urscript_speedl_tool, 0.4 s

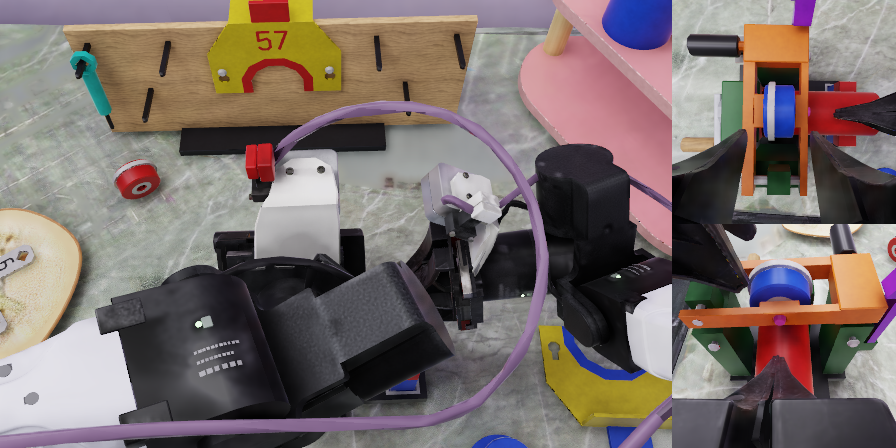R 36 551 246, -98 18 -3, -2 4 100, 0. L -33 498 221, -1 62 78, 100 -3 3, 52. Camera 706, -1 86 51, 100 1 0

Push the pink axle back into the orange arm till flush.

speedl(in_tool([0.005, 0.010, 0.021, -0.03, 0.00, -0.02]), a=5) # right
rq_move(255) # right
speedl(in_tool([0.000, 0.000, 0.000, 0.00, 0.00, 0.00]), a=5) # left
rq_move(100) # left
